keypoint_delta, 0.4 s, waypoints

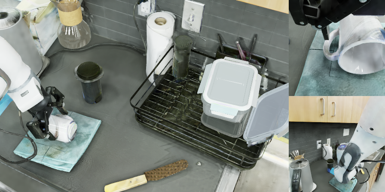R -251 865 627, 34 94 -3, -25 7 -97, 89. Camera 918, 0 76 65, 100 0 0

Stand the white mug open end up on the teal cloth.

R498499506498500497504500505
